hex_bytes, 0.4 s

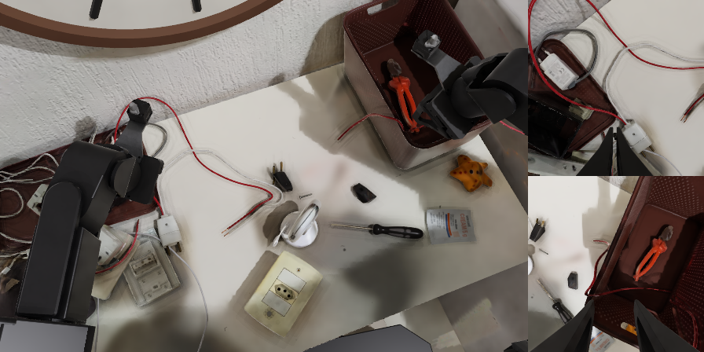R 247 642 378, -28 90 33, 68 -5 73, 39. L -190 723 299, 12 94 32, 95 -2 -30, 3. Base. Camera 834, 0 92 38, 100 0 0

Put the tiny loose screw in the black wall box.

64B5F97B48FE78962B9B27B96207939637F54B2FFF800800800
